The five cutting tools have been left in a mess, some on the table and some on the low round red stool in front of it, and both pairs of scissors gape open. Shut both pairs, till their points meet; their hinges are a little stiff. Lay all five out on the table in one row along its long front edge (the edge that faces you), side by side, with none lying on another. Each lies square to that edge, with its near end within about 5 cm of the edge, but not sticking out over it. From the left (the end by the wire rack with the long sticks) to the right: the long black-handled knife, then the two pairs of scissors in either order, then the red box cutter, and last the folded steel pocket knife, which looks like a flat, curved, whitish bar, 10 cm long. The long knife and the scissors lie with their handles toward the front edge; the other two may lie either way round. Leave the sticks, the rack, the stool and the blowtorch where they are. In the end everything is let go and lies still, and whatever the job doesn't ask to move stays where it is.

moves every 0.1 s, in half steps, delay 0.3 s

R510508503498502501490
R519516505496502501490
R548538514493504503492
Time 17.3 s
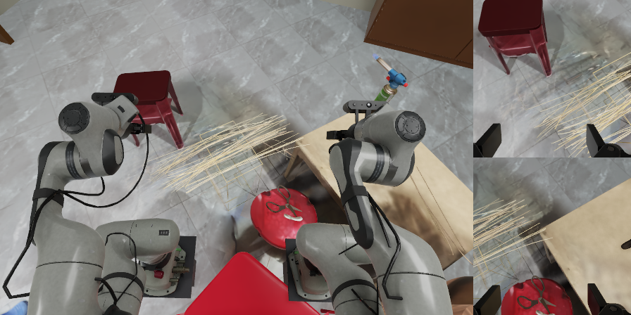C562 R591699376499588548600502499088e575653227 L411695381500587550600501499088e427653230

R568552521490506502500
R592568527486508503500
R598574531486510503500
R604576531486510503500
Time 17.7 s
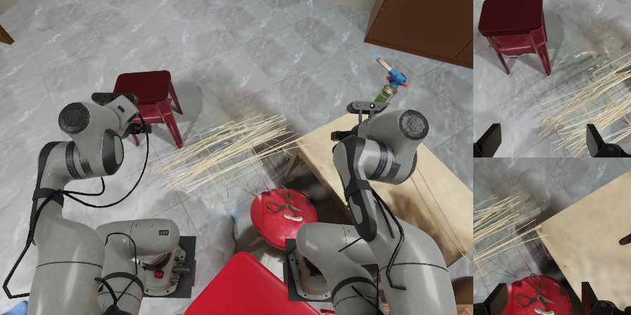C562 R597704377498589545600504496078e575649231 L411695381500587550600501499088e427653230

R602576532486510503500
R599574530484510504500
R602576532484510504500
R598578533484510504500
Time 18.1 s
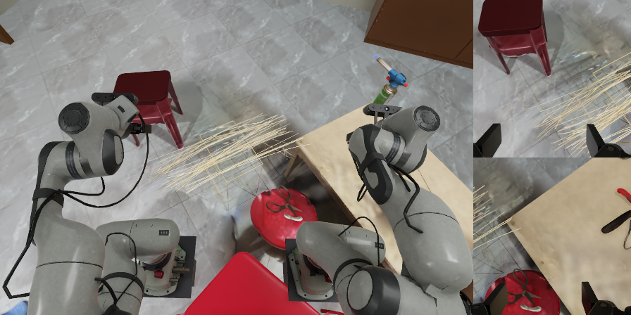C562 R617720382499594535599505488078e578636250 L411695381500587550600501499088e427653230

R598576533485510501500
R598576533485510501500
R599576535486510503500
R601578534484510504500
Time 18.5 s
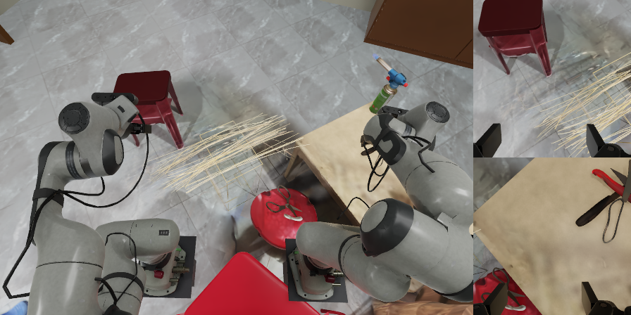C562 R638736387499597524598506479078e585627276 L411695381500587550600501499088e427653230

R603576533485510501500
R598576533485510501500
R599576530485510501500
R590566528486510503500
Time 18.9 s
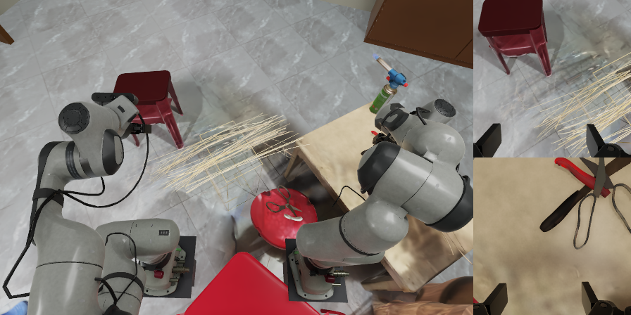C562 R658753393500599513596504471078e590629307 L411695381500587550600501499088e427653230

R579558528488508502500
R550534519494504500500
R532522511496504500500
R508508505
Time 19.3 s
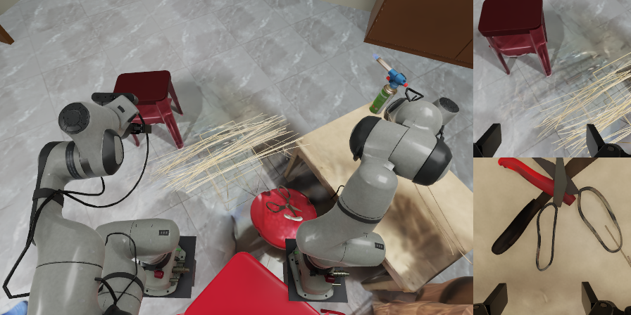C562 R678768398500600502593501464078e596641333 L411695381500587550600501499088e427653230

R503502503
hold
hold
hold
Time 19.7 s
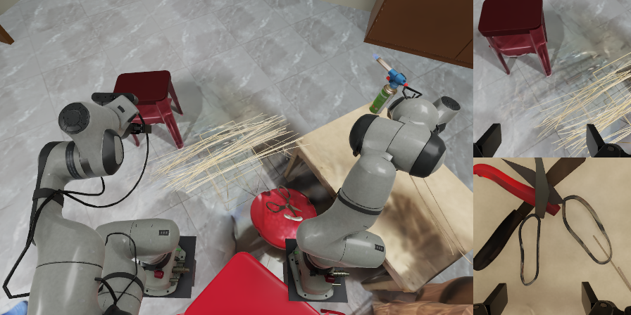C562 R683772400500600499592499462078e600647339 L411695381500587550600501499088e427653230

hold
R504508505503498501500
R508516510504496500500
R521538520507492497500
R528554528509490496500
R530562533512488498500
R532558533512488498500
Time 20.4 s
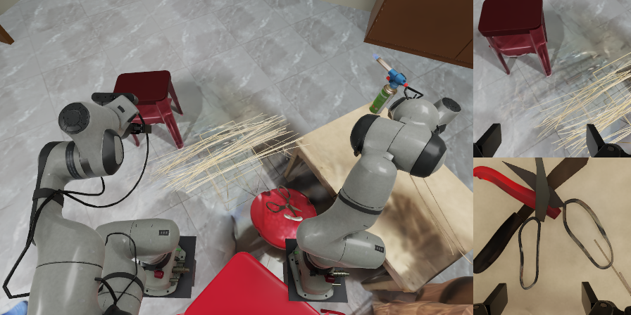C562 R684774401500600502593501463078e601649340 L411695381500587550600501499088e427653230

R523538526509492496500
R513524517506494498500
R504508509
R503500503
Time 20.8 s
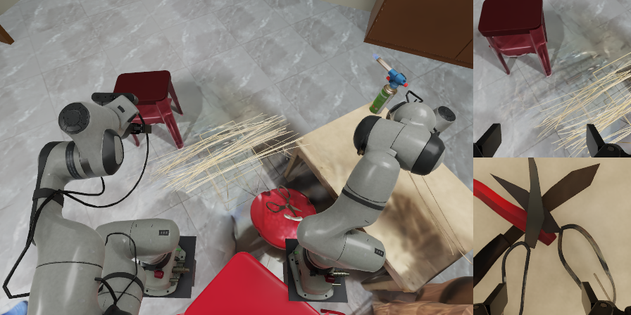C562 R690786407502600509596501471078e607656344 L411695381500587550600501499088e427653230

hold
hold
hold
hold
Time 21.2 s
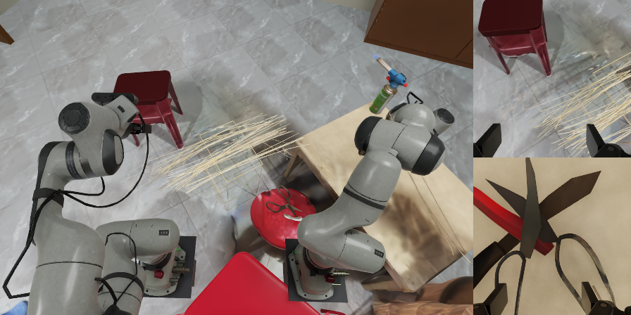C562 R691788409502599511596501472078e609658345 L411695381500587550600501499088e427653230

hold
R501510502
R501520502
R503528503
R504528505
R502518506
R501514504
R501510504
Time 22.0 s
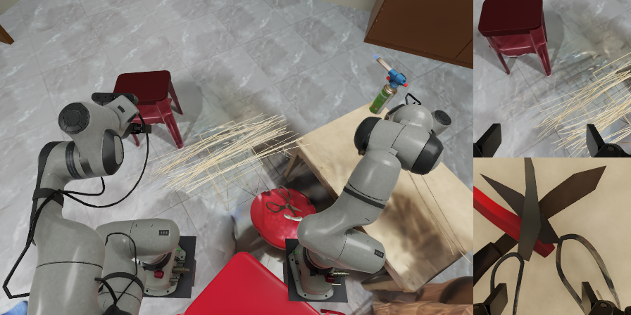C562 R691792409502599510596501473078e609660347 L411695381500587550600501499088e427653230

R503508501
R501506502
R499506503
R501500502500500500460
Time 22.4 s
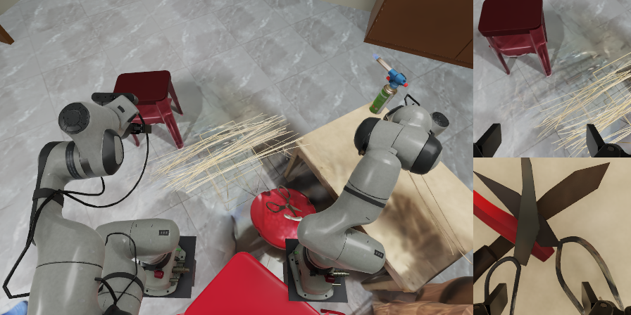C562 R691795409502599511596501473078e610662348 L411695381500587550600501499088e427653230

R500494500500500500460
R500490500500500500460
R499492498500500500460
R499496498498500501460
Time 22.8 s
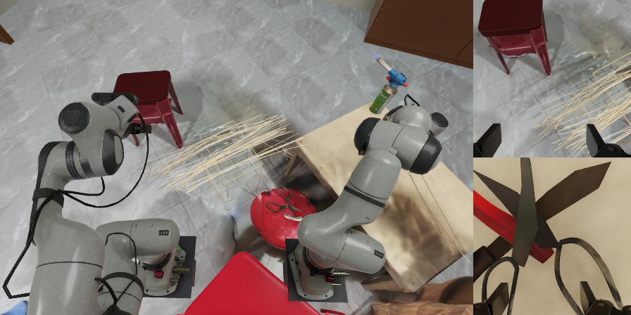C562 R692795410502599511596501473070e611662348 L411695381500587550600501499088e427653230

R499498496498500501460
R499498498500500500467
R500500500499500498477
R497492499499500498485
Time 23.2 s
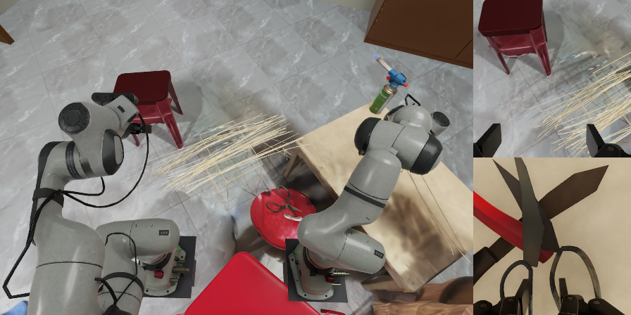C562 R692794410502599511596501473028e610662347 L411695381500587550600501499088e427653230

R497486499500500500485
R498464494500502500485
R499450492
R496442491
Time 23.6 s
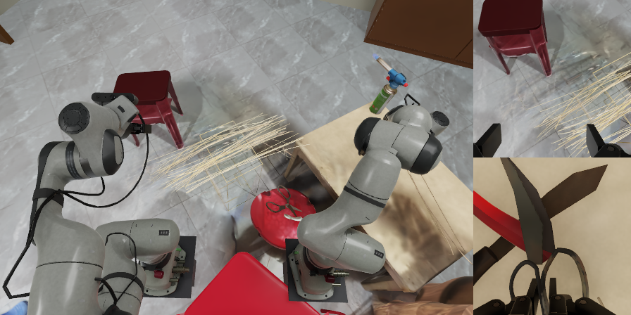C562 R692794410502599510596501473014e610661347 L411695381500587550600501499088e427653230

R495446493
R499464492
R500476494
R499490496
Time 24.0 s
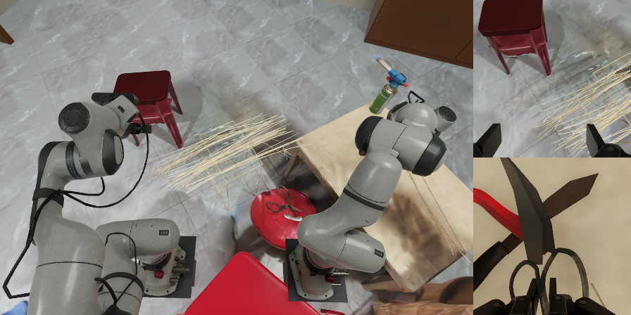C562 R691784409502599511596501472014e608656344 L411695381500587550600501499088e427653230

R499496498
hold
hold
hold
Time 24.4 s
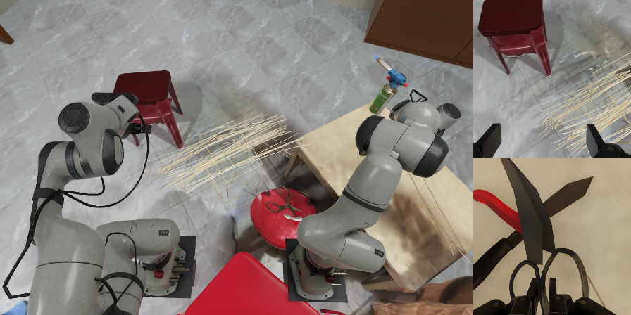C562 R691780408502599511596501472014e607653342 L411695381500587550600501499088e427653230

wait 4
R493500492500504500490
R485500482499510503490
R466500457497522503490
R455500438497532503490
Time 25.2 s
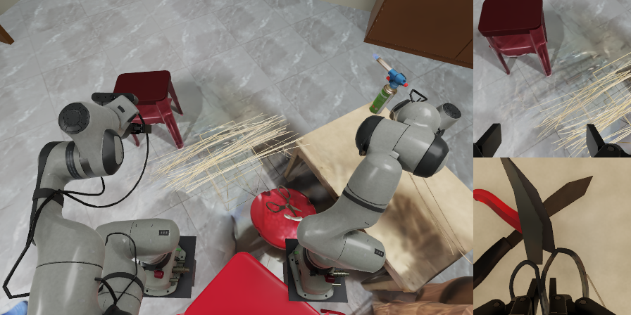C562 R691779408502599510596501472014e606653342 L411695381500587550600501499088e427653230

R437500415497542503490
R427500404497550503490
R425500398495552504490
R425500400494552502490
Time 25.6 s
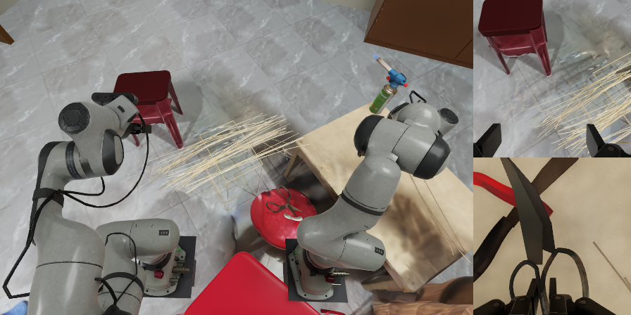C562 R683780398501600508589503454014e602647338 L411695381500587550600501499088e427653230

R428500401494550502490
R426498402494550500490
R433508408494548500490
R438520417496544500490
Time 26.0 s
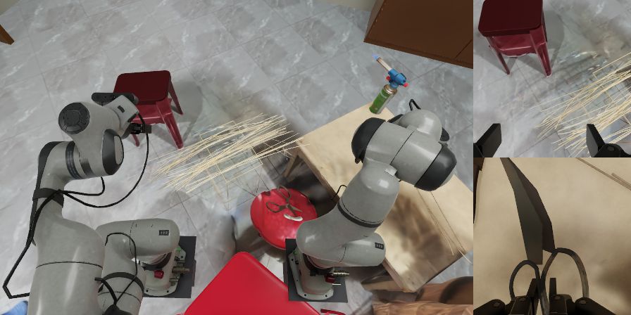C562 R668780377500600504564503423014e595637326 L411695381500587550600501499088e427653230

R469542452497524499490
R492552484499506498490
R508550510
R507542508
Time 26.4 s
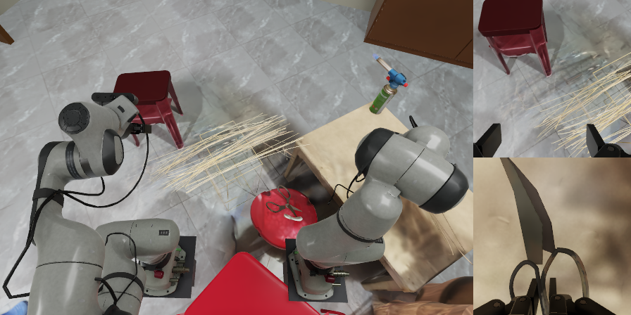C562 R653783359499600500536500407014e591631315 L411695381500587550600501499088e427653230

R506522504
R504514500
R505512502
R504512505
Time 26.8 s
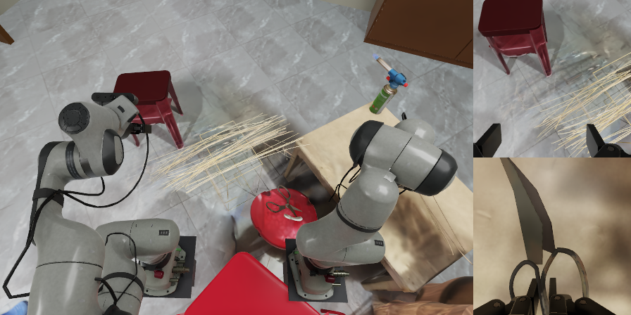C562 R653792358500600499535500406014e592635324 L411695381500587550600501499088e427653230

R505506502
R504502500
R504500500
R505500502
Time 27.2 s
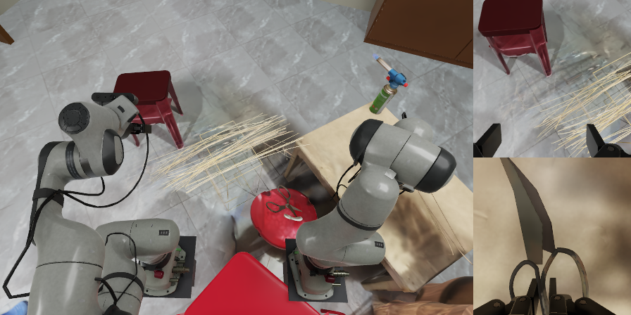C562 R653794358499600500535500406014e593636326 L411695381500587550600501499088e427653230

R505500502
hold
hold
hold
R500500500500500500514
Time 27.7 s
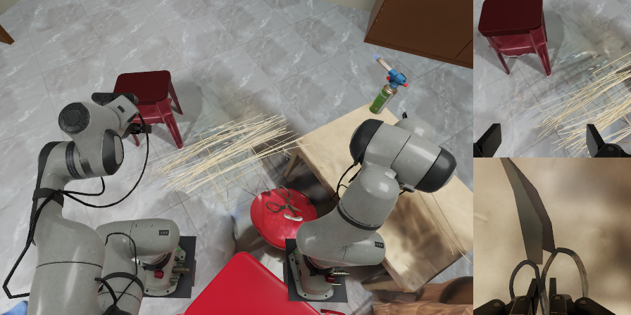C562 R653794358500600500535500406014e593636326 L411695381500587550600501499088e427653230

R500498500500500500509
R500486500500500500509
R500474500
R496440501
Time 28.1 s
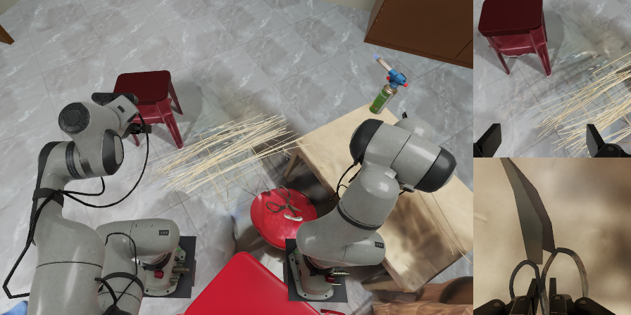C562 R653794358500600500535500406018e593636326 L411695381500587550600501499088e427653230

R496418500
R509426541498468501527
R526452580496438500527
R541486613492426497524
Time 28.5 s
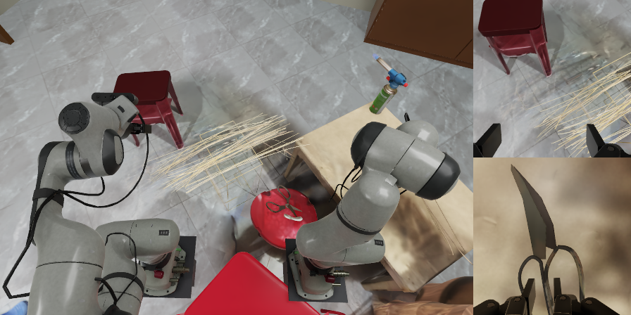C562 R654786359500600500535500406023e592634321 L411695381500587550600501499088e427653230

R540502615490424497514
R543500606494424500500
R545494605494424502500
R542494610493424503500
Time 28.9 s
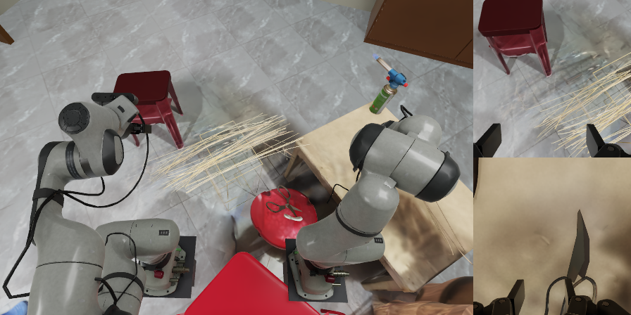C562 R660778377502600498573497431048e591634322 L411695381500587550600501499088e427653230

R541500613492424501500
R545500611490424502500
R544496609491424504500
R546496609491424504500
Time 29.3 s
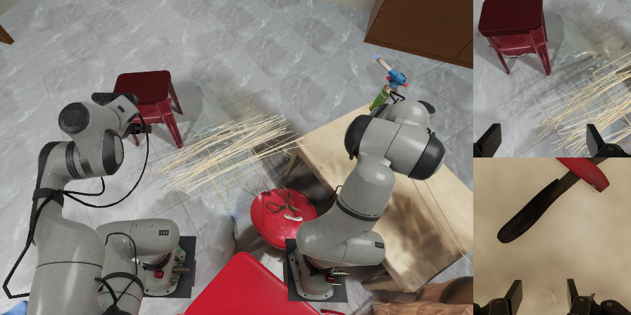C562 R669777399504600495598495483050e595644336 L411695381500587550600501499088e427653230

R546498613491424504500
R538522588491440504500
R532544567493454503500
R520548529496476500500
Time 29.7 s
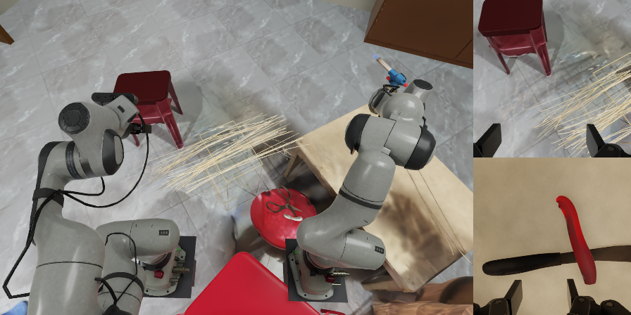C562 R678777423506600493591497540050e602657348 L411695381500587550600501499088e427653230

R510534509499494498500
R501508497
hold
hold
